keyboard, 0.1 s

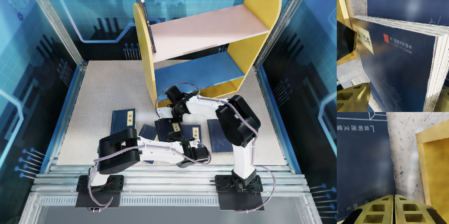R 9 827 447, -31 93 20, -13 -25 96, 0. L 19 801 299, -17 72 67, 16 70 -70, 57. Camera 849, 0 86 50, 100 1 0

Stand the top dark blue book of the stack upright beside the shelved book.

L> a1 r3 w1 i4 j1 x9
